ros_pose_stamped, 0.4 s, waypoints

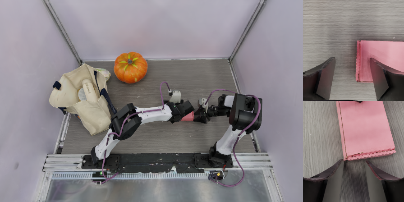R 261 -244 21, 13 87 -48, 99 -16 -3, 40. L 291 -98 44, 72 2 -70, 3 -100 0, 65. Camera -168 12 962, 50 1 -87, -1 -100 -2
right_pose: {position: {x: 0.2605, y: -0.2436, z: 0.0205}, orientation: {x: -0.661, y: -0.551, z: -0.379, w: 0.339}}
right_gripper: {position: 0.0399}
left_pose: {position: {x: 0.2911, y: -0.0982, z: 0.0441}, orientation: {x: -0.921, y: -0.012, z: -0.390, w: 0.007}}
left_gripper: {position: 0.0648}

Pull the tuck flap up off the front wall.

right_pose: {position: {x: 0.2664, y: -0.2419, z: 0.0193}, orientation: {x: -0.654, y: -0.558, z: -0.384, w: 0.336}}
right_gripper: {position: 0.0401}
left_pose: {position: {x: 0.2850, y: -0.0961, z: 0.0421}, orientation: {x: -0.924, y: 0.002, z: -0.382, w: 0.013}}
left_gripper: {position: 0.0647}
